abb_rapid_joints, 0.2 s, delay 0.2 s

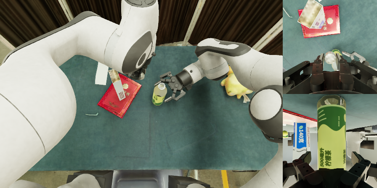R joints -24 48 24 -103 40 90 -11, 462 -63 113, -55 81 -19, -83 -56 1, 85. L joints -18 -5 -7 -126 -1 121 -127, 467 35 290, 0 -1 -100, 85 -52 0, 26. Camera 161 11 864, 36 2 -93, 8 -100 1
T_ROB_R: MoveAbsJ [-23.7,47.6,23.9,-103.4,40.2,90.1,-10.6], vmax, fine, tool0;
T_ROB_R: g_MoveTo 85.0;
T_ROB_L: MoveAbsJ [-17.6,-5.0,-7.0,-125.8,-1.0,120.7,-127.3], vmax, fine, tool0;
T_ROB_L: g_MoveTo 25.6;

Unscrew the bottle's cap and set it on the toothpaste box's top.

T_ROB_R: MoveAbsJ [-24.4,48.6,23.3,-100.3,39.2,87.6,-9.7], vmax, fine, tool0;
T_ROB_R: g_MoveTo 84.7;
T_ROB_L: MoveAbsJ [-14.8,-7.6,-4.0,-128.9,-0.8,121.3,-121.8], vmax, fine, tool0;
T_ROB_L: g_MoveTo 0.0;
